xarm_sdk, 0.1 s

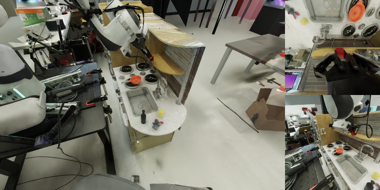R 667 63 276, 56 4 -83, -8 100 -1, 30. Camera 431 -603 662, 19 68 -71, 96 -27 0
arm.set_servo_cartesian([666.7, 63.1, 276.0, -179.5, 34.3, -175.0])
arm.set_gripper_position(288)

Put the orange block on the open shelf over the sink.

arm.set_servo_cartesian([694.5, 54.2, 280.4, -180.0, 34.6, -177.9])
arm.set_gripper_position(0)
